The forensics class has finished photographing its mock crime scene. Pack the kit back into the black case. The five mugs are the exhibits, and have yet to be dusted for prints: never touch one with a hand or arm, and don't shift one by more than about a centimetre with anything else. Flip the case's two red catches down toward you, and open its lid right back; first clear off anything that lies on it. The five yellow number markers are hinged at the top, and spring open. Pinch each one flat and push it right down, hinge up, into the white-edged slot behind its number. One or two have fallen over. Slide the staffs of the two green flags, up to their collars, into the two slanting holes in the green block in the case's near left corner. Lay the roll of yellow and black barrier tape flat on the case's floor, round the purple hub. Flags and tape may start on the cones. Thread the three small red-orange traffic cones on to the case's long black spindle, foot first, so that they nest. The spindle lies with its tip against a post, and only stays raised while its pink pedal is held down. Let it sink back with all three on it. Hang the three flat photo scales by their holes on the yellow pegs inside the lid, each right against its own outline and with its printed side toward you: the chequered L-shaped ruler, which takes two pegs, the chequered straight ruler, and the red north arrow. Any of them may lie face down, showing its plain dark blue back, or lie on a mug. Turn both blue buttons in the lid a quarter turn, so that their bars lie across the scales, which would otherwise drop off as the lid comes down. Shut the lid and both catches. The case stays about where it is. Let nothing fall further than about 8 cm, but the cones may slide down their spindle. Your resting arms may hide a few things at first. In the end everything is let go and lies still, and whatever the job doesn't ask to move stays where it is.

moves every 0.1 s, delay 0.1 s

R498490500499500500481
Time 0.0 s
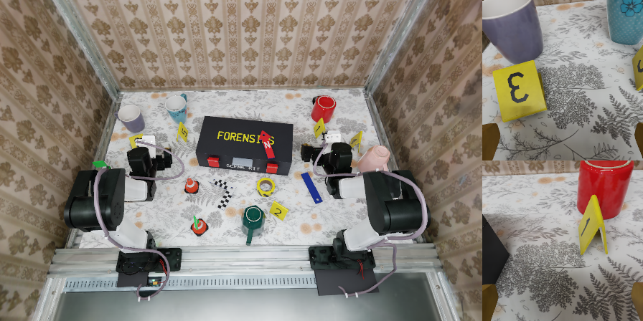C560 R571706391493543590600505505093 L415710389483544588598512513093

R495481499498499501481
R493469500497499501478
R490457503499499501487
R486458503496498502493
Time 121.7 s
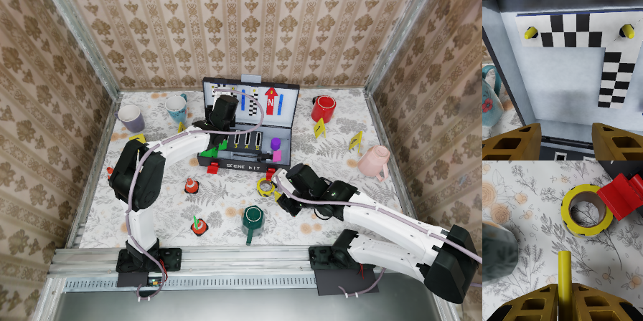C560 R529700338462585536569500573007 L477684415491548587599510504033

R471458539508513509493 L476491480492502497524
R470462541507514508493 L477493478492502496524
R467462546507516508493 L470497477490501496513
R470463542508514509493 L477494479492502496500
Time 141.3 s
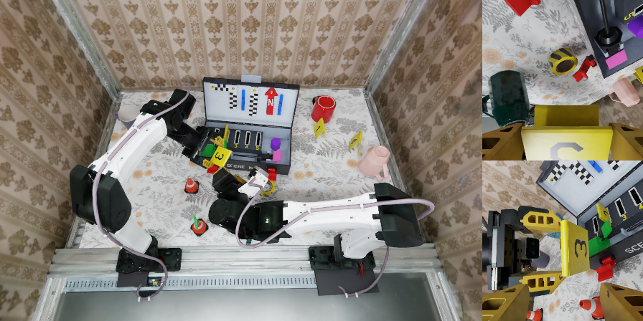C560 R490667343475527593562578494048 L481677361562578495548466581055

hold
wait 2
R498503509
R495506519500499500500
R493508526
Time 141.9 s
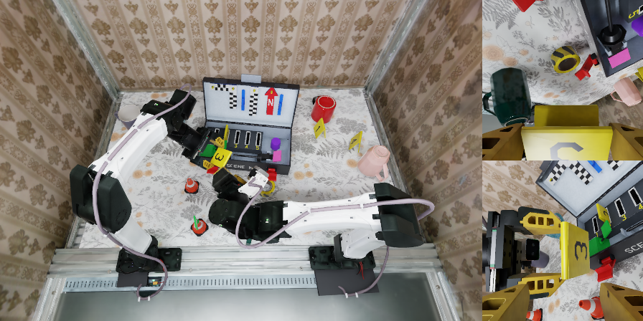C560 R490667343475527593563578494048 L481677361562578495548467581055

R489508528
R485507523499496502500
R484508514499495501500
R485508512499496501500
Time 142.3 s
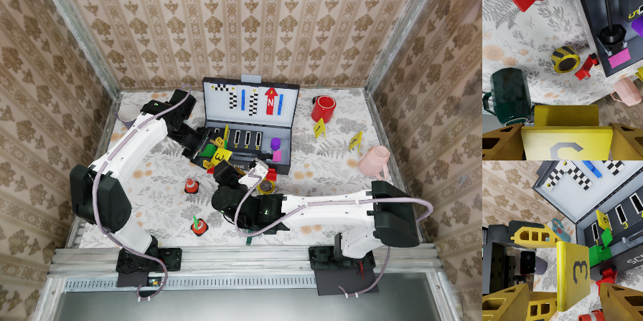C560 R490668350476527593562578494048 L481677361562578495548467581055

R487507512500497501500
R488508514
R488507514
R489507512
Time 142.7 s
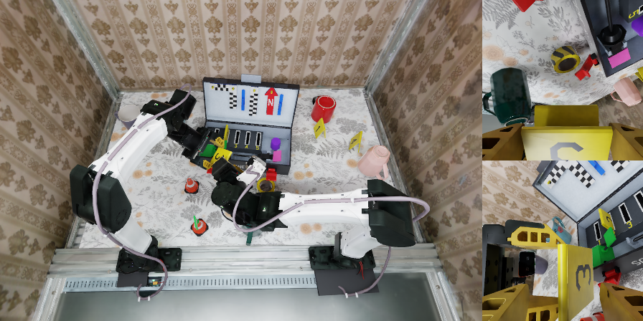C560 R489669353475526593562578494048 L481677361562578495548467581055

R489507511499497501500
R489506512499497501500
R489506511
R489506509
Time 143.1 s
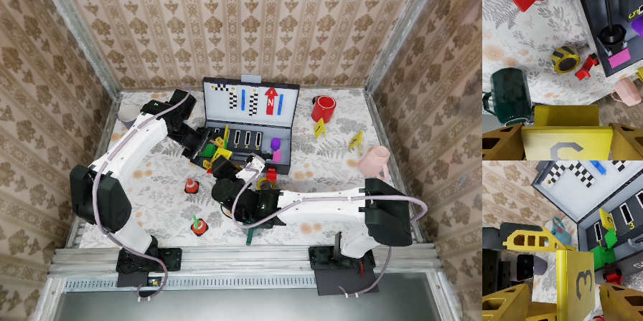C560 R488670355475527593562578494048 L481677361562578495548467581055

R489504507
R490503506
R490502506
R491502506
